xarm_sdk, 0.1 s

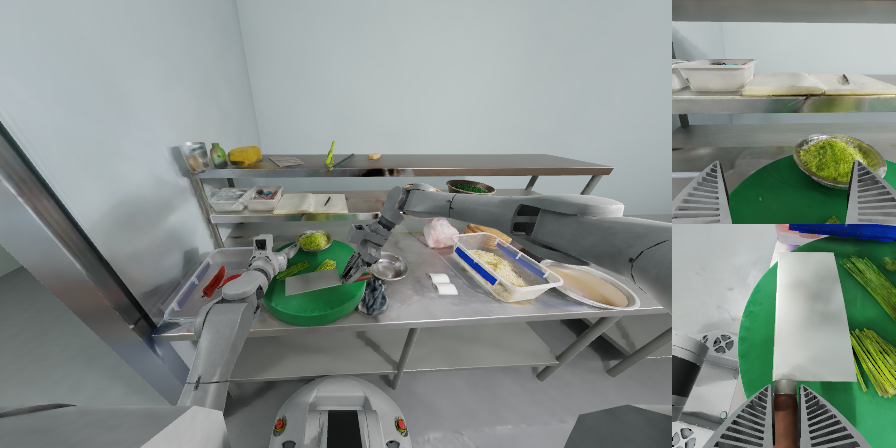R 393 -16 142, -11 48 -87, 97 23 0, 23. L 493 236 215, 96 1 -27, 1 -100 2, 119. Base. Camera -116 28 664, 87 -1 -50, 0 -100 1
right.set_servo_cartesian([393.1, -15.9, 142.1, 179.9, -29.8, 103.4])
right.set_gripper_position(166)
left.set_servo_cartesian([492.7, 236.0, 214.9, 176.4, -74.4, 4.2])
left.set_gripper_position(843)
base.move(0.0, 0.0, 0.0)

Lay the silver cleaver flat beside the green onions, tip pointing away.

right.set_servo_cartesian([394.2, -15.9, 143.8, 179.9, -29.8, 103.4])
right.set_gripper_position(0)
left.set_servo_cartesian([492.7, 236.2, 214.8, 176.5, -74.4, 4.1])
base.move(-0.3, 0.0, 0.0)
